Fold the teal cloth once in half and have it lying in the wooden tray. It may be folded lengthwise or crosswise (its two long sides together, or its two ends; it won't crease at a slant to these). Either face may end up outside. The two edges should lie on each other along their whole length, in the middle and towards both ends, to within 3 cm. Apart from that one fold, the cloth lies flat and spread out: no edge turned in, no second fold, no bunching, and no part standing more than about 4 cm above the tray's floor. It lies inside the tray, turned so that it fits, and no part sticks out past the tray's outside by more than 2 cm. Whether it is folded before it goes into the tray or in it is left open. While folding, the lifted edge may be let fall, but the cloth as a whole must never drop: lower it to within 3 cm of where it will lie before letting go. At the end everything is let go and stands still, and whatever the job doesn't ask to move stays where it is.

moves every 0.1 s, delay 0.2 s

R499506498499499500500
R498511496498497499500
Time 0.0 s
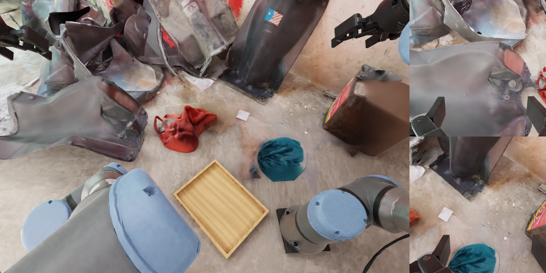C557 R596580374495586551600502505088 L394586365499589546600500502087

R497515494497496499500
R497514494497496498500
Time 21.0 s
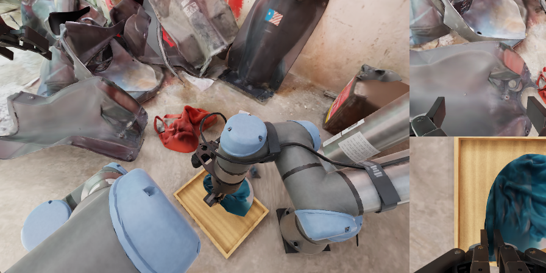C557 R513655294492599492570511570009 L394586365499589546600500502087

R487499488498499502491
R487499488498500503491
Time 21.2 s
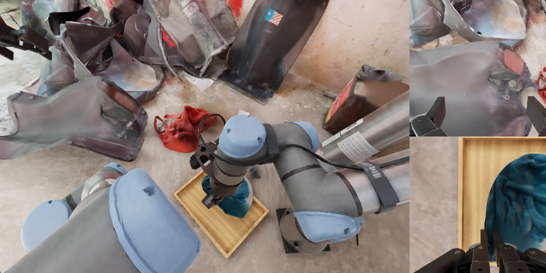C557 R512655293492599492570511570009 L394586365499589546600500502087

R488500489
R489500489499500502491
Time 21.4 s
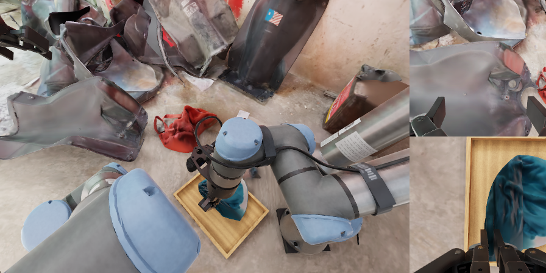C557 R509655291490599491570513571009 L394586365499589546600500502087

R491500491
R491499491498500501491
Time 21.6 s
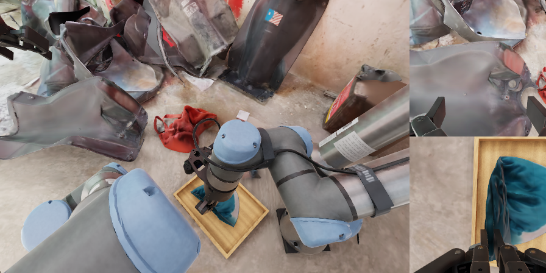C557 R507655289489599490570515570009 L394586365499589546600500502087

R492499492
R492499493499500501491
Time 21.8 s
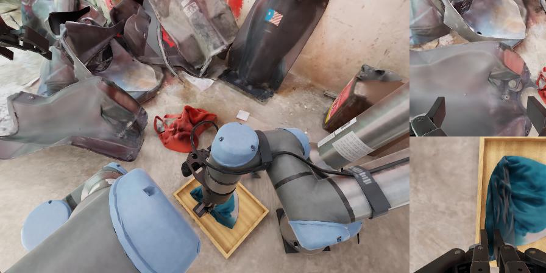C557 R505655287488599490570516570009 L394586365499589546600500502087

R493499494
R493499495499500502491
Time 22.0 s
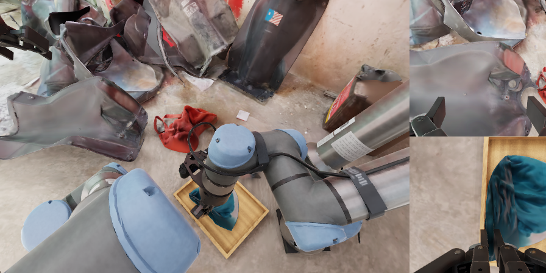C557 R504655286488599489570516570009 L394586365499589546600500502087

R494499495
R495499495
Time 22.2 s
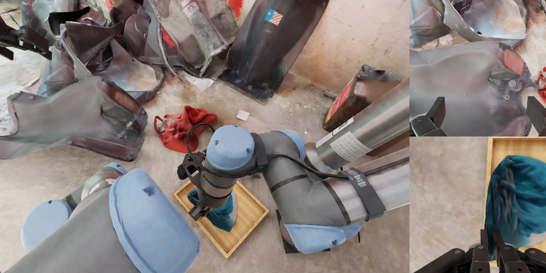C557 R503655285487599489569517570009 L394586365499589546600500502087

R496500495
R495499495
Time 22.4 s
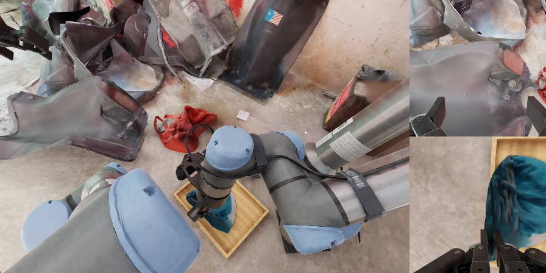C557 R502655284486598488569518570009 L394586365499589546600500502087

R495499496499500501491
R496499497
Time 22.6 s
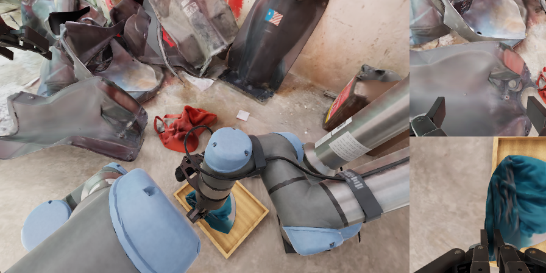C557 R501655283487598488570518570009 L394586365499589546600500502087

R497499497
R498500498
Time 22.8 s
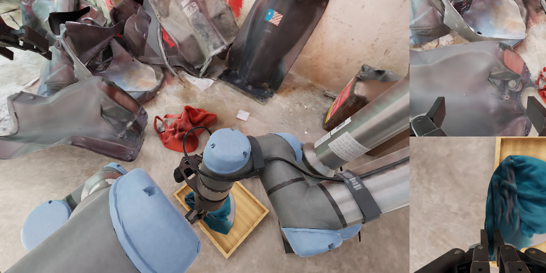C557 R501655283486598488569518570009 L394586365499589546600500502087

R497499497
R497499497
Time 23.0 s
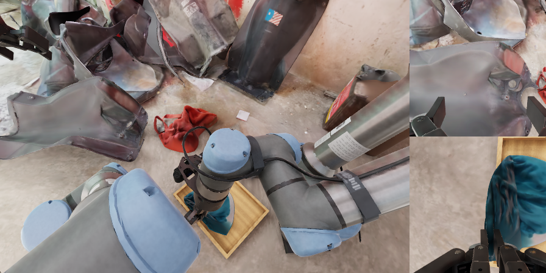C557 R500655283486598487569519569009 L394586365499589546600500502087

R497498497
R497499497499499501491
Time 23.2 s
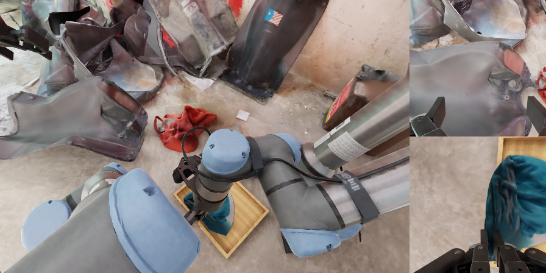C557 R500655282486598487569519569009 L394586365499589546600500502087

R497499497
R497499497
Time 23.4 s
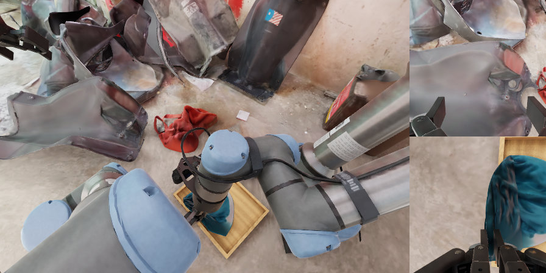C557 R500655282486598487569519569009 L394586365499589546600500502087

R498500498
R497499498
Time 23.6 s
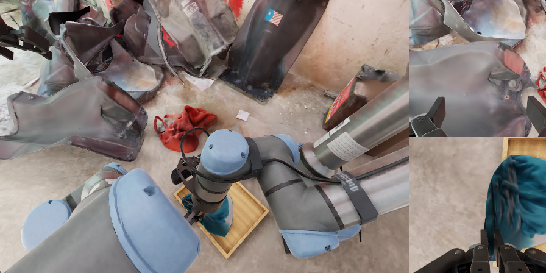C557 R499655281485598486569520570009 L394586365499589546600500502087

R497499497
R497498498
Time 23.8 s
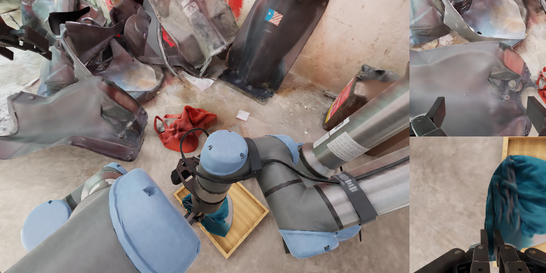C557 R499655281486598486569520570009 L394586365499589546600500502087

R498499498
R499499499
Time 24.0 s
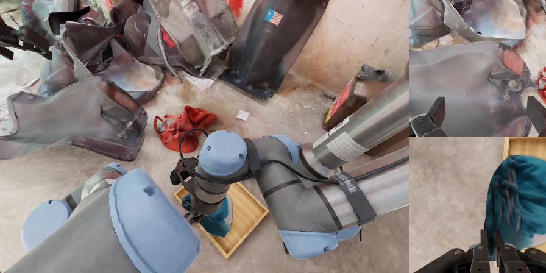C557 R498655281486598486569520570009 L394586365499589546600500502087

hold
hold
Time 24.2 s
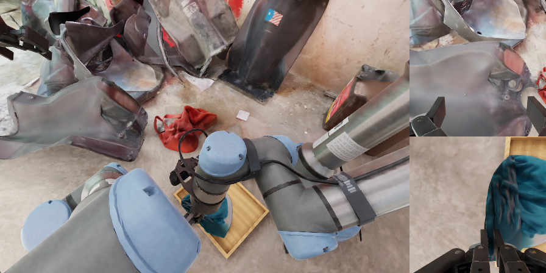C557 R498655281486598486569520570009 L394586365499589546600500502087

R504499503498500502492
R508499507497500504492
R512500511496500505492
R511500511496500504492
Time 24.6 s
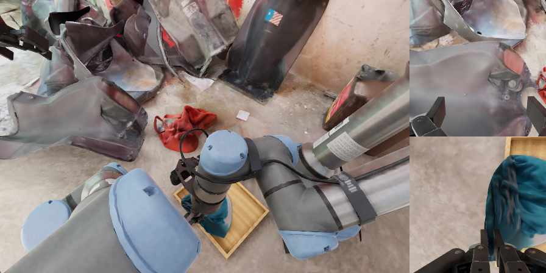C557 R498655281485598486569521570009 L394586365499589546600500502087

R512500511496500504492
R511500510497500504492
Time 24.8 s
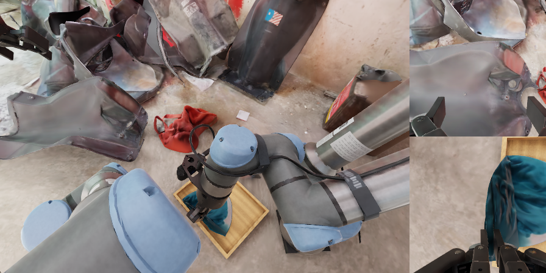C557 R500655283482597483568525569009 L394586365499589546600500502087

R511502510497500504492
R511504510496500504492
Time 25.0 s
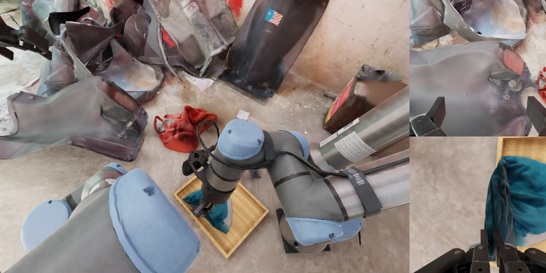C557 R503655285479596480567529568009 L394586365499589546600500502087

R512505511496500504492
R512504511496500504492
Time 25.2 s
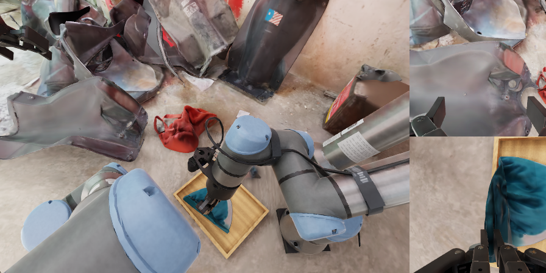C557 R505655287476595478566532568009 L394586365499589546600500502087

R511504510496500504492
R510504509496500504492
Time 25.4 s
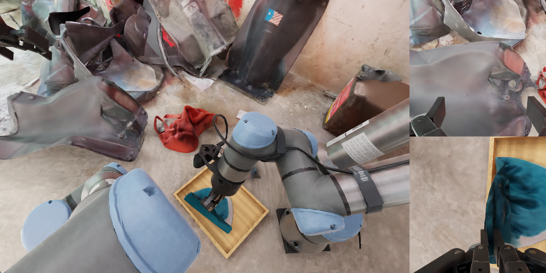C557 R507656289474593476565536567009 L394586365499589546600500502087

R510506509497500504492
R510508509497500503492
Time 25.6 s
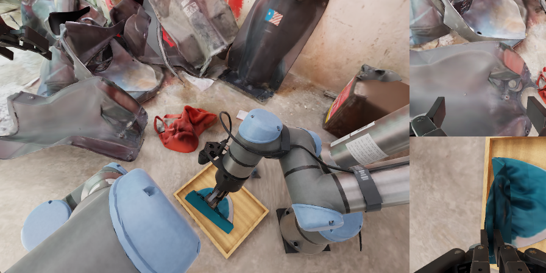C557 R509657290472592474565538566009 L394586365499589546600500502087

R510510509497500503492
R509510508496500504492
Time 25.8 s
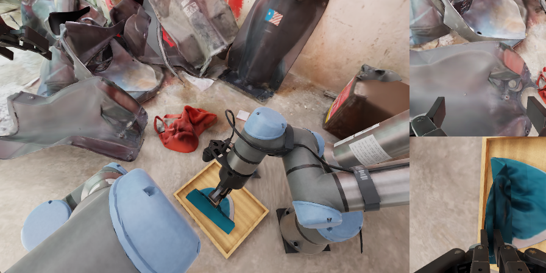C557 R511658292469591472563542565009 L394586365499589546600500502087

R509510508496500504492
R509510508496500504492
